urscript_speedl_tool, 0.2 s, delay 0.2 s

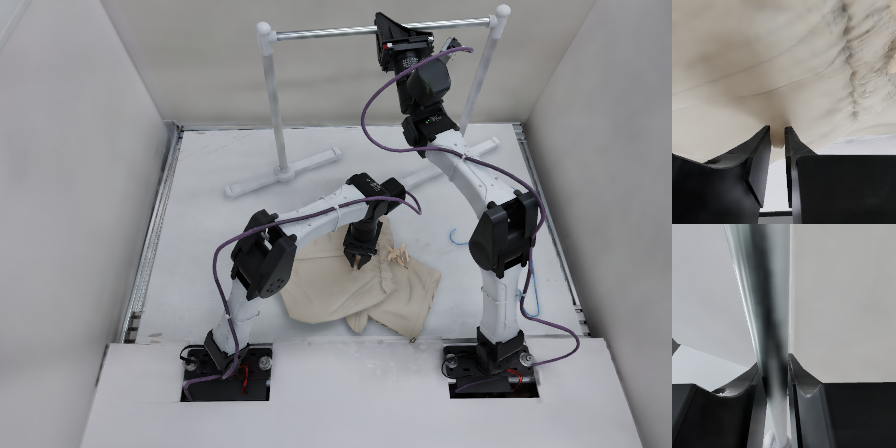R 90 474 739, -13 -36 92, -4 93 36, 14. L 45 871 385, -1 100 -1, 95 1 -31, 10. Camera 956, -1 87 49, 100 1 0

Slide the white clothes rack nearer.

speedl(in_tool([0.000, 0.000, 0.000, 0.00, 0.00, 0.00]), a=5) # right
rq_move(255) # right
speedl(in_tool([-0.006, -0.003, -0.050, 0.00, 0.00, 0.00]), a=5) # left
rq_move(255) # left
